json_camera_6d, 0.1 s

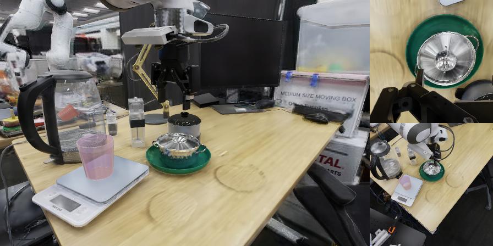R -29 -43 517, -3 94 34, -72 -25 64, 89. Camera 290, 3 -95 -32
{"arm": {"position": [-0.029, -0.043, 0.517], "rotation": [-0.692, 0.226, -0.686, -0.722, -0.252, 0.645], "gripper": 0.089}}

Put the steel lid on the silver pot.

{"arm": {"position": [-0.030, -0.043, 0.513], "rotation": [-0.700, 0.226, -0.678, -0.714, -0.239, 0.658], "gripper": 0.089}}
